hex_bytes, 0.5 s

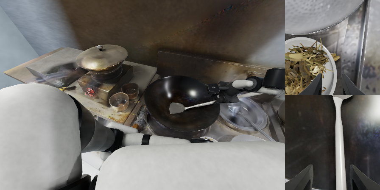R 367 439 370, -22 94 26, 3 -26 96, 39. L 314 527 96, 60 79 -5, -26 14 -95, 21. Base. Camera 678, -2 73 68, 100 3 0

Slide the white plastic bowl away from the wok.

8008008008008008008DE7E38157AA7F07D07F5C1E800800800
